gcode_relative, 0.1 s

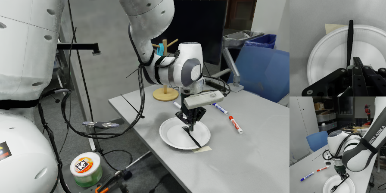R 554 112 78, -1 -11 -99, -96 30 -2, 0. Camera 86 -318 582, 44 75 -49, 84 -54 -6

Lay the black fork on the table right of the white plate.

G91 G1 X0.1 Y0.0 Z-1.2 A0.0 B0.0 C0.0 S0.5
